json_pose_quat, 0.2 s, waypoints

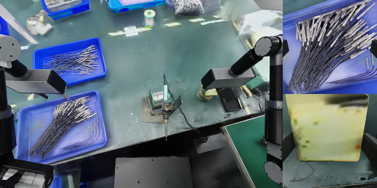R 506 -248 73, 1 1 -100, 7 -100 -1, 60. L 457 420 137, -4 1 -100, -3 -100 -1, 82. Camera 257 79 638, 39 -1 -92, -1 -100 0
{"right": {"position": [0.506, -0.248, 0.073], "rotation": [0.003, -0.999, -0.036, -0.006], "gripper": 0.060}, "left": {"position": [0.457, 0.420, 0.137], "rotation": [0.005, -1.000, 0.015, 0.018], "gripper": 0.082}}

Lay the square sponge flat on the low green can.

{"right": {"position": [0.505, -0.248, 0.061], "rotation": [0.002, -0.999, -0.034, -0.005], "gripper": 0.054}, "left": {"rotation": [0.006, -1.000, 0.015, 0.019]}}
